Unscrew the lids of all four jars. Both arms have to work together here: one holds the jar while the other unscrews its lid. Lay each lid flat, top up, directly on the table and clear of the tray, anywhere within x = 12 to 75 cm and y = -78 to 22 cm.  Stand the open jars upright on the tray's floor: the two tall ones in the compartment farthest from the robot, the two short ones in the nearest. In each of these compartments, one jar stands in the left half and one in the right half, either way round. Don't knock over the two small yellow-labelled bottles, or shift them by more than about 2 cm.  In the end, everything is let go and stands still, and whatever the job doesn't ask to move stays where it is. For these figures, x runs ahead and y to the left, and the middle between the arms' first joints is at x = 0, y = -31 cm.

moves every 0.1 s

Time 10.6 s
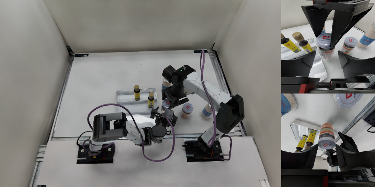C559 R536701350498600499542500409062 L533707346536502593593504464086

R497492498 L503499512
R499495500 L504498513
R499497502 L502499512
R499499502 L502500512
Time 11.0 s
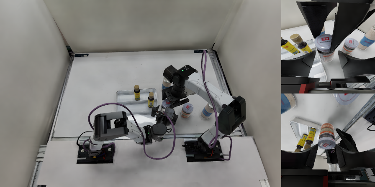C559 R536699349497600499541501409062 L534707349537502593593503463086

R499499503 L502500512
R499499503 L502499510
R499499503 L501499509
R499499503 L499500506
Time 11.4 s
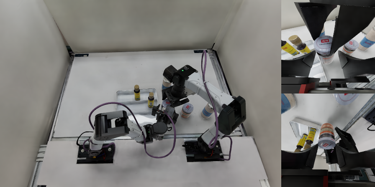C559 R536699349497600499541501409062 L535707350537502593593503463086

R499499502 L499501506
R499499502 L498501506
L498501506
L498500505
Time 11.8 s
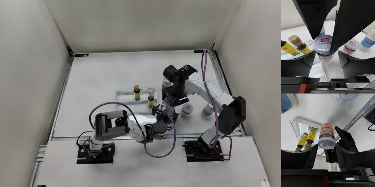C559 R535699350496600500541502409062 L535707351536502593593504464086

L499499503
hold
hold
hold
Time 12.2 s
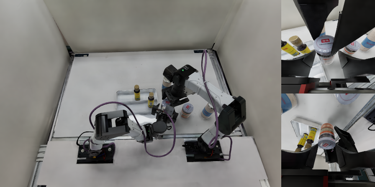C559 R535699350496600500541502409062 L535707351536502593593503464086

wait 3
L499499501
L499498502
L499498502500500500460
L499498501500500500460
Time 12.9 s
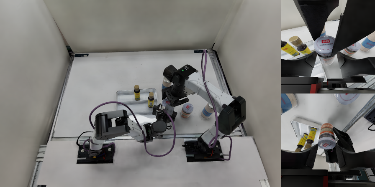C559 R535699350496600500541502409062 L535707352536502593593503464068

L499498500500501500460
L499498500500501500460
L499498500500501500460
L499499500500501500460
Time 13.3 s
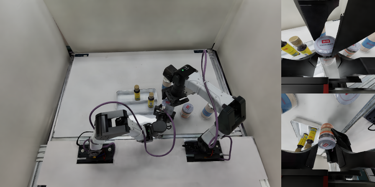C559 R535699350496600500541502409062 L535707352536502593593503464061

R501501500500487499490
R501501500501474499490
R501501500502452499490
R502501498503434499490 L500499498
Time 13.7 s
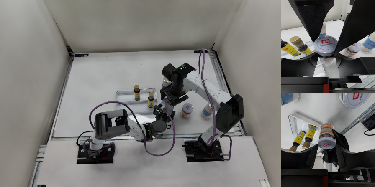C559 R535699351496600500560502420062 L534707353535502594594503465061

R503500497503422499490 L501498497
R504500496503416499490 L502498497
R503500496504414499490 L501498498
R504500497504414500490 L501498498
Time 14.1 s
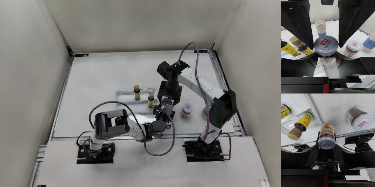C559 R534699351497600500598503482062 L534707353536502593593503464061

R503500497503426500490 L501498499
R503500497502438500490 L501497499
R503498497501459500490 L501495500
R503498498500475499490 L501491501501498495490
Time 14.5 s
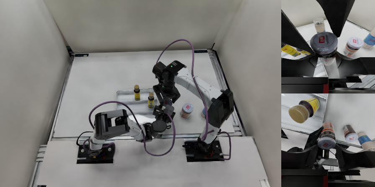C559 R534697351496600501593504537062 L534709352538504592592507462061

R504495499499487499490 L500490501501497495490
R503494499499493499490 L500490501501497495490
R503494498498496498490 L500491501501498495490
R503497497498498498490 L500491501501498495490
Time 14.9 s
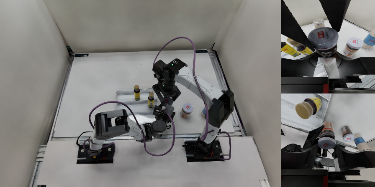C559 R534694351495600502590504544062 L534708352538503592592506462061

R503497497497498498490 L500492501501498495490
R503497497497499498490 L500494501500498497490
R503496497498499498490 L501496500
R502498498 L501498500
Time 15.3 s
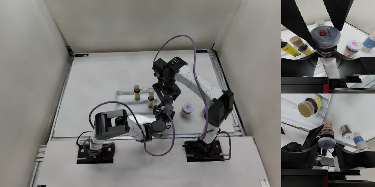C559 R534692351495600502590504544062 L534707353536502593593504464061

R503501497 L502499500
R502503498
R502505498
R502505499
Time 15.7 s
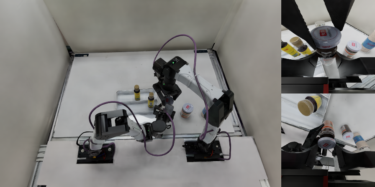C559 R535691351495600501590504544062 L534706353536501593593503464061

R501505499
R501505499
R501504499
R502503499
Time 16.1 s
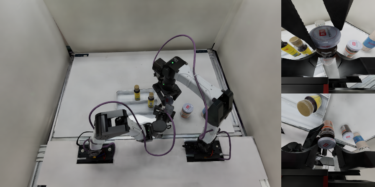C559 R535692351496600501590503544062 L534707353536502593593505464061

R502502499
R501502499
R501502498
R501502498
R501502499
R501502499
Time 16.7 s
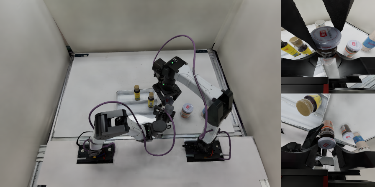C559 R535692351496600500589503545062 L534707353536502593593504464061

hold
hold
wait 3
R506499505500502501490 L493498498
R511497509501504501490 L487496495499499500490
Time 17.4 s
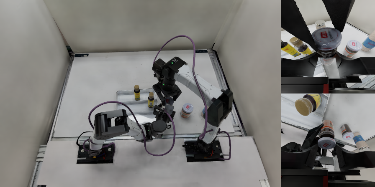C559 R535692351497600500590503544062 L534706352536502593593503464061

R523497519501509501490 L474493491497497500490
R532496526502512501490 L462495487496496502490
R528496523502511501490 L463502488496496504490
R529499524503511501490 L460500490496495503490
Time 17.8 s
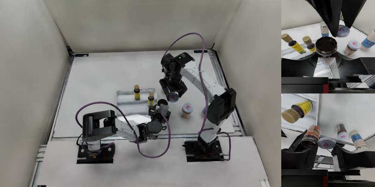C559 R543692357496600500594504533062 L527701349535503593594500465061

R529503525503511501490 L458501492496494503490
R534506530503512500490 L449508490495494506490
R526505525503510501490 L459514493496494507490
R524511526503510500490 L458516494496494508490
